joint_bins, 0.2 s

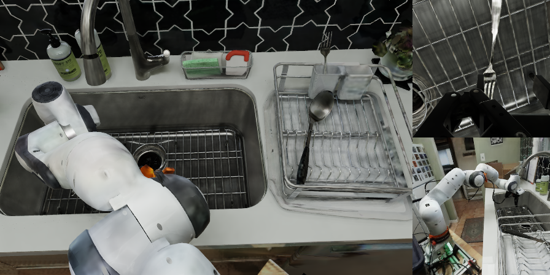R joints -13 56 4 -68 -1 134 55, 793 -122 -116, 16 4 -99, 90 41 16, 62. Camera 138 -32 778, 37 -38 -85, -74 -67 -2

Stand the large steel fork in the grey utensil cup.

128 129 128 131 128 126 129 181
